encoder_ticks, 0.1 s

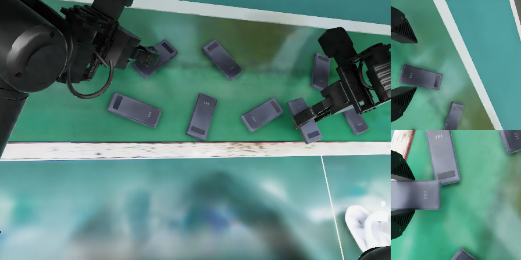R joints -75 -61 83 -95 -140 67 -57, 400 -287 46, 0 0 -100, 30 -96 0, 47. L joints -35 32 -15 -113 64 89 17, 532 130 118, 53 -34 -78, -54 -84 0, 71. Camera 145 195 702, 31 -28 -91, -8 -96 27
1196,1354,2996,970,456,2815,1400,47,1651,2413,1875,757,2777,3063,2239,71

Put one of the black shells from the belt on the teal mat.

1212,1346,3025,812,337,2635,1257,34,1520,2420,1743,878,2823,3065,2240,70
